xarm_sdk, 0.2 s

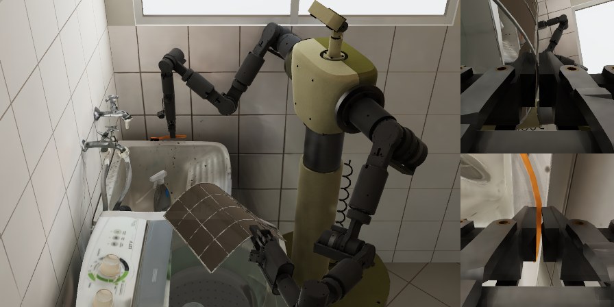R 430 -502 331, -6 -14 -99, -26 -95 15, 4. L 426 389 538, -3 -100 -9, -24 -8 97, 3. Camera 871 1411 1560, -28 -78 -56, -94 34 0
right.set_servo_cartesian([429.6, -501.9, 330.9, 171.2, 1.0, -15.1])
right.set_gripper_position(49)
left.set_servo_cartesian([426.4, 389.4, 537.7, 95.3, -13.4, -2.9])
left.set_gripper_position(28)

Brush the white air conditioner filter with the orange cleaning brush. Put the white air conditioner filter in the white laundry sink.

right.set_servo_cartesian([430.7, -501.5, 334.0, 170.7, 0.6, -15.1])
right.set_gripper_position(0)
left.set_servo_cartesian([425.6, 387.4, 541.5, 94.7, -13.8, -2.3])
left.set_gripper_position(0)
